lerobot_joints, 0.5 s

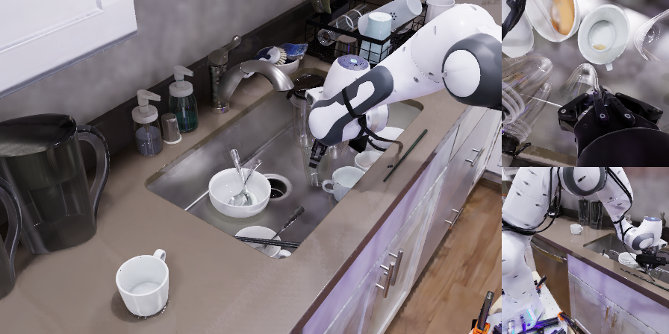R joints -24 33 7 -109 -1 157 -44, 666 -200 -91, 25 -3 -97, -44 89 -14, 8. Camera -15 687 768, 56 -54 -62, -69 -72 0
{"j1.pos": -23.9, "j2.pos": 33.0, "j3.pos": 6.9, "j4.pos": -109.1, "j5.pos": -1.3, "j6.pos": 157.5, "j7.pos": -43.7, "grip.pos": 9}

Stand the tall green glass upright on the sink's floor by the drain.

{"j1.pos": -25.0, "j2.pos": 34.9, "j3.pos": 7.9, "j4.pos": -107.7, "j5.pos": -1.0, "j6.pos": 159.1, "j7.pos": -46.0, "grip.pos": 0}
